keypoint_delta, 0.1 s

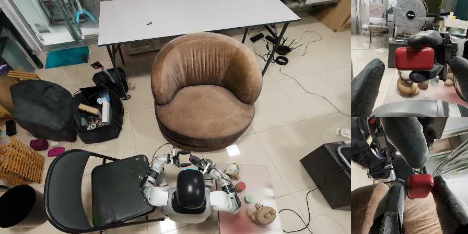R 91 1060 421, -84 -7 53, 17 -98 14, 23. L 76 1066 423, 99 -14 -2, -4 -13 -99, 66. Camera 1637, -1 82 57, 100 1 0

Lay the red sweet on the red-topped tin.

R507500497507494506497538501 L471503501501500507500498498
